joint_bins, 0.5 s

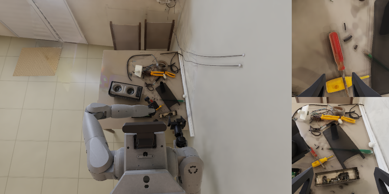R joints 57 -4 -6 146 -6 -23 0, 297 -247 247, 92 1 -40, 1 -100 0, 89. L joints 57 24 -102 -102 130 -35 -59, 455 -89 73, 49 -15 -86, 43 -82 39, 37. Camera 72 9 1413, 33 -2 -95, -2 -100 1

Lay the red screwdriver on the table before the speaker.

128 128 128 128 128 128 128 252 122 128 133 129 124 129 128 102
